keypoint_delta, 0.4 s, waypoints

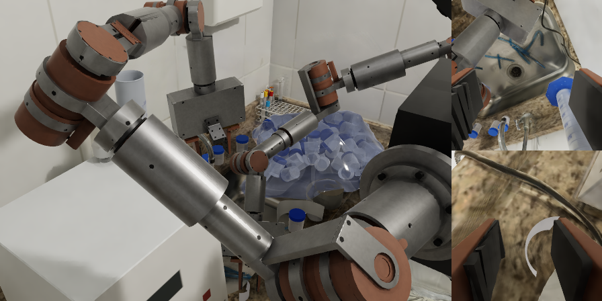R 54 775 653, -7 77 -64, -99 0 11, 32. L -28 476 753, 8 100 5, -91 9 -40, 57. Camera 815, 0 53 85, 100 0 0

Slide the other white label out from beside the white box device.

R500500500492500501509500499 L500500500496500498504499502
